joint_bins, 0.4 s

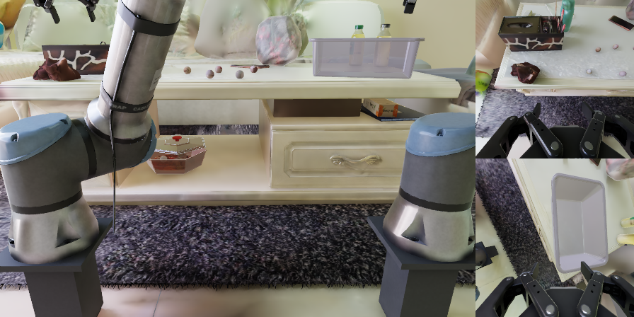R joints -86 -72 -95 -86 90 -66, 436 -451 186, 29 3 -96, 90 -35 26, 88. L joints -43 -54 -111 -86 69 42, 375 415 160, 46 -3 -89, 1 -100 4, 88. Camera -559 3 121, 94 0 -34, 0 -100 -1

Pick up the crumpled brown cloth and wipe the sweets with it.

124 121 134 125 131 104 255 128 128 128 128 128 128 255
